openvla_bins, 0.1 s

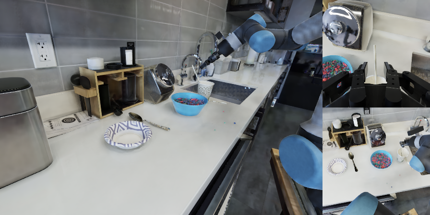R 222 -220 825, -68 51 53, 39 -36 85, 32. Camera 476, 5 -91 -41

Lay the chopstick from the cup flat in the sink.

126 129 129 128 126 127 95
